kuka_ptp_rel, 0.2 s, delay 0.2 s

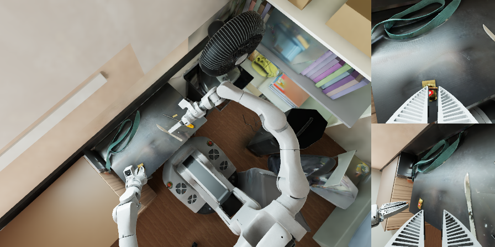R joints 8 -46 -100 -61 137 -63 10, 625 -53 152, 19 79 -59, 15 -61 -78, 33. L joints -42 54 139 -96 -122 47 9, 597 247 88, 36 -21 -91, -36 -93 7, 15. Camera 415 35 1300, 15 -15 -98, -70 -71 0

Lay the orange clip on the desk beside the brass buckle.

R: GRIP(33.8)
L: PTP_REL {A1 0.73, A2 -2.49, A3 0.10, A4 3.81, A5 -2.11, A6 2.46, A7 0.57}
L: GRIP(12.4)
